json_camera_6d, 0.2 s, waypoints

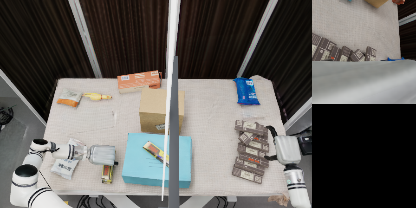R 441 153 1055, -48 -8 87, 1 -100 -9, 106, tips -24 62 142, -31 155 142, -31 76 88, -43 78 70, -59 76 60. L -214 261 1177, 1 57 82, 100 1 -2, 32, tips -2 91 119, 17 116 148, 19 75 87, 34 77 76, 49 78 63. Camera 1200, -1 -49 -87
{"right": {"position": [0.441, 0.153, 1.055], "rotation": [-0.875, 0.031, -0.484, 0.012, -0.996, -0.087], "gripper": 0.106, "thumb": [-0.024, 0.062, 0.142], "index": [-0.031, 0.155, 0.142], "middle": [-0.031, 0.076, 0.088], "ring": [-0.043, 0.078, 0.070], "little": [-0.059, 0.076, 0.060]}, "left": {"position": [-0.214, 0.261, 1.177], "rotation": [0.020, -0.824, 0.567, 1.000, 0.009, -0.021], "gripper": 0.032, "thumb": [-0.002, 0.091, 0.119], "index": [0.017, 0.116, 0.148], "middle": [0.019, 0.075, 0.087], "ring": [0.034, 0.077, 0.076], "little": [0.049, 0.078, 0.063]}}

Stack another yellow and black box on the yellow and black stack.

{"right": {"position": [0.441, 0.153, 1.055], "rotation": [-0.875, 0.031, -0.484, 0.012, -0.996, -0.087], "gripper": 0.106, "thumb": [-0.024, 0.062, 0.142], "index": [-0.031, 0.155, 0.142], "middle": [-0.031, 0.076, 0.088], "ring": [-0.043, 0.078, 0.070], "little": [-0.059, 0.076, 0.060]}, "left": {"position": [-0.212, 0.262, 1.176], "rotation": [0.023, -0.823, 0.567, 1.000, 0.012, -0.024], "gripper": 0.020, "thumb": [-0.002, 0.090, 0.119], "index": [0.017, 0.117, 0.148], "middle": [0.019, 0.075, 0.087], "ring": [0.034, 0.077, 0.076], "little": [0.049, 0.078, 0.063]}}
